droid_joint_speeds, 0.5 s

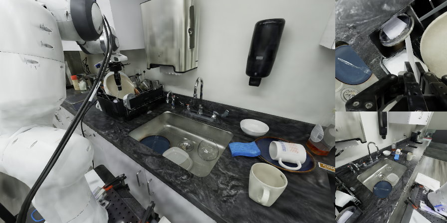R joints 24 19 24 -93 -9 111 82, 465 458 230, 1 0 -100, 55 84 0, 10. Camera 23 -374 489, 65 61 -45, 66 -75 -5

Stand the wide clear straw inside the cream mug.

[-0.01, -0.02, -0.01, 0.03, 0.01, -0.05, -0.02, 1.00]
